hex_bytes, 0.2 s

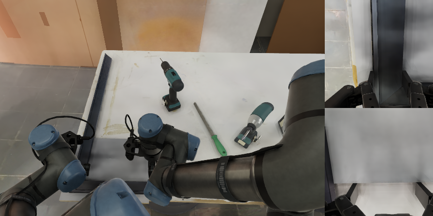R -35 865 353, 1 100 -1, 3 1 100, 87. L -327 840 298, 1 100 0, 100 -1 -2, 45. Camera 867, 0 80 60, 100 0 0

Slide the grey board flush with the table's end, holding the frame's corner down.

82A8007FD8008008000157FF7DA7F9800800800F30
